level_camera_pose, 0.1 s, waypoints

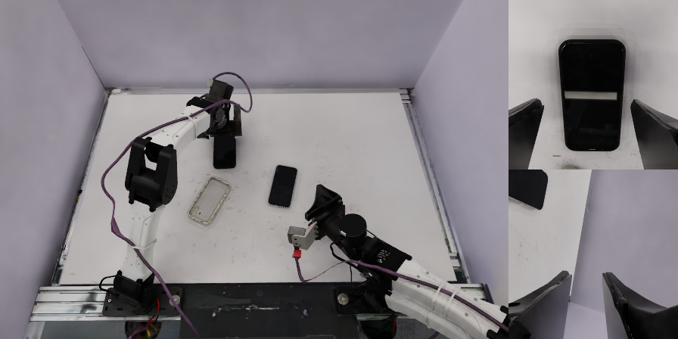R 162 801 404, -51 30 80, -17 -95 25, 30. L -117 899 679, 0 85 53, 100 -2 4, 85. Camera 966, -1 86 52, 100 1 0
R541700351449530580483405525030 L471725420500585553600498504085

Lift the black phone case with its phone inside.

R540701351449530580483405525030 L472727421500585552600497503086
